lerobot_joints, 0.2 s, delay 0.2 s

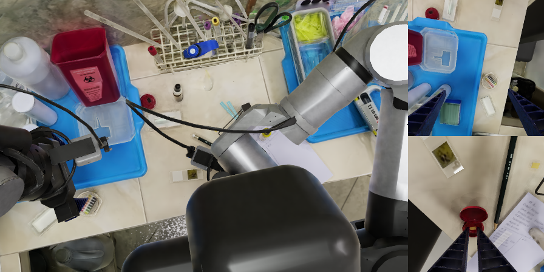R joints 69 -177 -85 -138 -89 66 -26, 173 -68 17, 1 1 -100, 82 -57 0, 15. L joints 78 108 102 -135 119 76 123, 240 253 158, 4 -24 -97, -99 -17 0, 102. Camera 123 28 950, 17 -4 -98, -21 -98 0
{"right_j1.pos": 68.8, "right_j2.pos": -176.6, "right_j3.pos": -84.9, "right_j4.pos": -138.4, "right_j5.pos": -88.8, "right_j6.pos": 65.8, "right_j7.pos": -26.1, "right_grip.pos": 15, "left_j1.pos": 78.3, "left_j2.pos": 107.6, "left_j3.pos": 101.9, "left_j4.pos": -134.6, "left_j5.pos": 119.4, "left_j6.pos": 75.5, "left_j7.pos": 123.4, "left_grip.pos": 99}

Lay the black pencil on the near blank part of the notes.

{"right_j1.pos": 64.1, "right_j2.pos": -172.3, "right_j3.pos": -90.9, "right_j4.pos": -139.1, "right_j5.pos": -97.9, "right_j6.pos": 67.9, "right_j7.pos": -29.1, "right_grip.pos": 15, "left_j1.pos": 78.3, "left_j2.pos": 107.6, "left_j3.pos": 101.9, "left_j4.pos": -134.6, "left_j5.pos": 119.4, "left_j6.pos": 75.5, "left_j7.pos": 123.4, "left_grip.pos": 100}
